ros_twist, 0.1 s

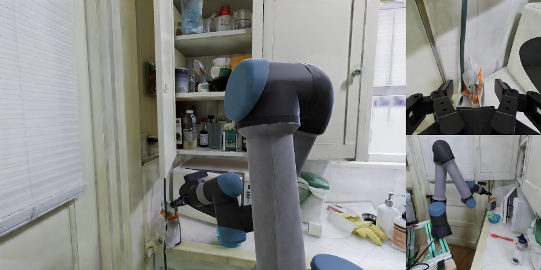R 532 107 199, 86 20 -47, 23 -97 0, 60. Camera -155 427 539, 84 -53 -10, -53 -85 0

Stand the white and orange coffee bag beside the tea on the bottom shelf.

twist: {linear: {x: 0.126, y: 0.028, z: -0.078}, angular: {x: 0.00, y: 0.00, z: 0.09}}
gripper: {position: 0.060}
